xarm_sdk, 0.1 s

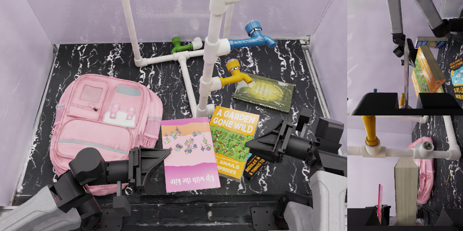R 146 -173 228, 45 87 -18, -1 -20 -98, 26. L 114 54 280, 7 -100 -1, -1 1 -100, 3. Camera -175 17 953, 51 2 -86, 0 -100 -3
right.set_servo_cartesian([146.3, -172.8, 227.8, -100.2, -4.8, -26.5])
right.set_gripper_position(294)
left.set_servo_cartesian([113.8, 54.0, 280.4, -90.6, -0.4, -176.2])
left.set_gripper_position(33)

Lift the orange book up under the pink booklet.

right.set_servo_cartesian([147.8, -150.0, 234.6, -94.4, -1.4, -14.6])
right.set_gripper_position(0)
left.set_servo_cartesian([113.8, 54.0, 280.3, -90.6, -0.6, -176.2])
left.set_gripper_position(0)
